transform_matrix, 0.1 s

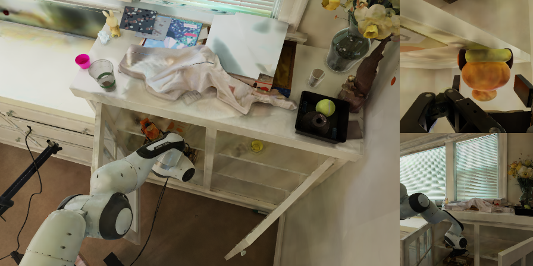R 665 405 -336, 17 89 -42, -98 19 1, 69. Camera 385 -172 887, 32 31 -89, 69 -72 0
matrix: -0.087 -0.981 0.174 0.665 -0.416 0.195 0.888 0.405 -0.905 0.005 -0.425 -0.336; gripper: 0.069

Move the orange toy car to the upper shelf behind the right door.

matrix: -0.091 -0.979 0.183 0.659 -0.414 0.205 0.887 0.401 -0.906 0.005 -0.424 -0.318; gripper: 0.028
